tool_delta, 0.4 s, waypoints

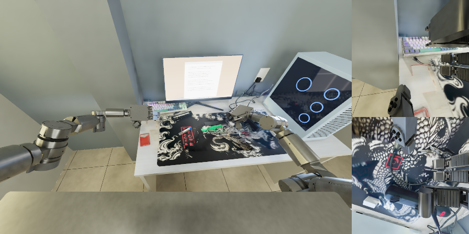R 444 647 554, 31 94 -14, -5 -13 -99, 58, tips -60 -58 142, -74 -124 140, -51 -144 139, -6 -90 64. L -198 611 556, -22 90 38, 82 -4 57, 93, tips -60 63 142, -80 166 130, -58 193 128, -11 105 32. Base. Camera 686, 1 72 69, 100 -1 0

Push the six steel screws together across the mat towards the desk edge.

R491497497497493509503t500500500i500500500m500500500 L500500500500500500502t500501500i500499500m500500500r500500500 B500500500
